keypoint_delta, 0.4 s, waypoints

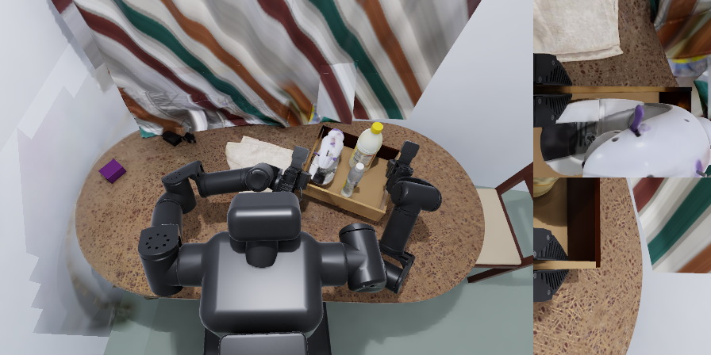R 509 1094 640, 28 69 67, 92 0 -39, 9. L 137 1082 588, 25 80 55, 92 -1 -40, 9. Camera 1206, -1 88 47, 100 1 0

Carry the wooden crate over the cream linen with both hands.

R453500511501500498485500506 L454500500486501507503500498
